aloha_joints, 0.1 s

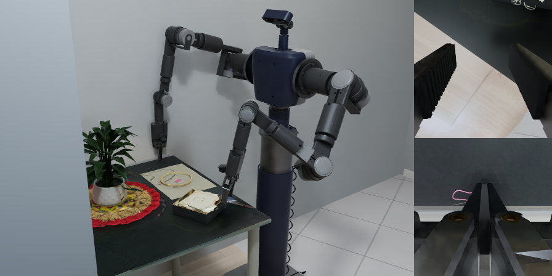R joints 15 96 -91 -94 3 -11 92, 410 -468 19, 1 -3 -100, 100 1 1, 0. L joints -129 -75 126 -105 -42 113 7, 533 303 151, 11 -17 -98, -83 -56 1, 47. Camera 1374 1420 893, -52 -78 -34, -83 56 0
[-2.252, -1.311, 2.198, -1.830, -0.739, 1.976, 0.118, 0.62, 0.265, 1.668, -1.591, -1.649, 0.056, -0.185, 1.600, 0.00]

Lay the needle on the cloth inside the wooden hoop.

[-2.252, -1.311, 2.198, -1.830, -0.739, 1.976, 0.118, 0.64, 0.260, 1.669, -1.591, -1.646, 0.054, -0.183, 1.598, 0.00]
